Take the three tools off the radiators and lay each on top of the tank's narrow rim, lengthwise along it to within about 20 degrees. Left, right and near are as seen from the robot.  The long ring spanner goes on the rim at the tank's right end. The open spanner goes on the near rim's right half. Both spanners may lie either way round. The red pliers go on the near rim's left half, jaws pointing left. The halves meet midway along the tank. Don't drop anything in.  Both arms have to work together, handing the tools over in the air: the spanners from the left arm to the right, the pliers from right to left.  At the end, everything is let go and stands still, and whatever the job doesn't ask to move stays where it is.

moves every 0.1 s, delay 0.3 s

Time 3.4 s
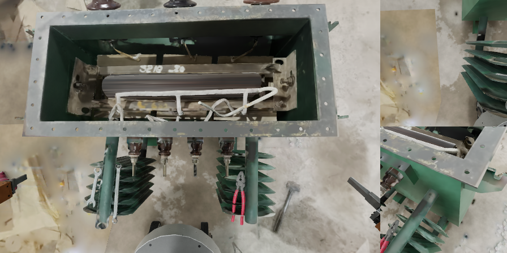C585 R582612238454564561585511552084e671537138 L356653222501597525600499500083e347646150

R401517480491483505500e465535575
R399517471490483508500e461548567
R401514463489485511500e458560557
R404508457488487514500e455570545
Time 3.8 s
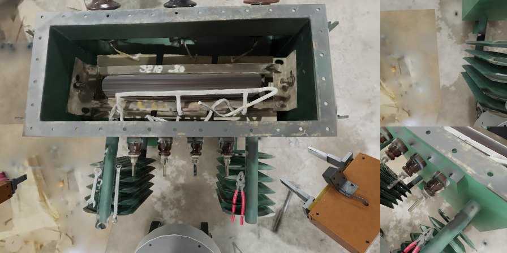C585 R545615237440569541568517571084e660542170 L356653222501597525600499500083e347646150

R410502453486490515500e453577532
R417495454485492516500e452583519
R426489457485495518500e452586504
R436484462483498519500e452586490
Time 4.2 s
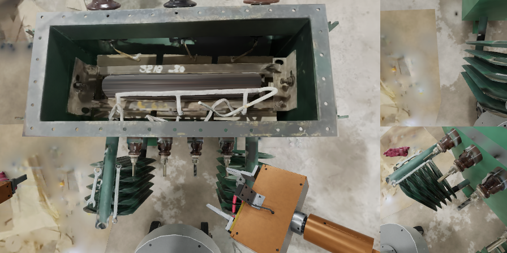C585 R505619222423562517548538579084e643566191 L356653222501597525600499500083e347646150

R447480469483500518500e453583477
R459478479482503518500e454579466
R470479488482506517500e457572456
R480482496482508516500e458565449
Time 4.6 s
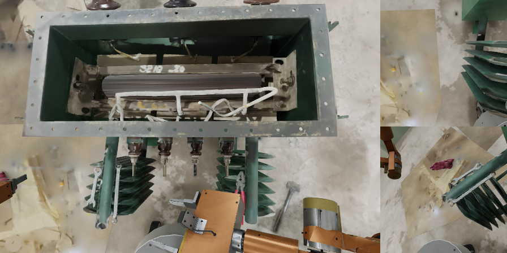C585 R476613206409542500530565570084e623601192 L356653222501597525600499500083e347646150

R489486504482509515500e460557443
R498491510482510514500e462548440
R505497514482511512500e465540439
R511503516483512510500e468532440
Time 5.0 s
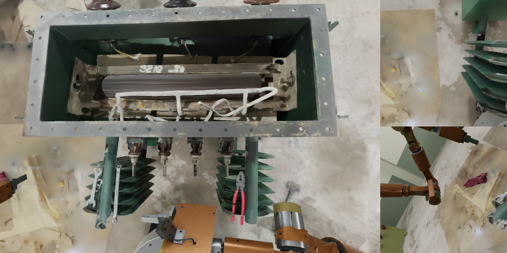C585 R465604203402519501517585549084e606629174 L356653222501597525600499500083e347646150

R515508517485512509500e471524442
R518512516486512508500e474518446
R520515514486511506500e477513451
R519516512488510505500e479509458
